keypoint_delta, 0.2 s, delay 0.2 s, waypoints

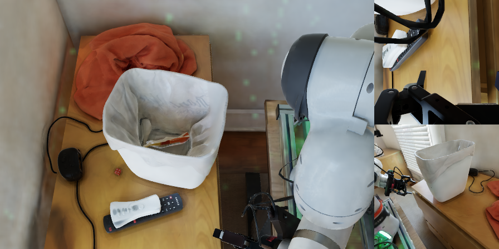R 95 993 251, -73 54 41, 59 81 -2, 89. Camera 1022, 0 86 51, 100 0 0

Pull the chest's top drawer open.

R494510511497493495492497498
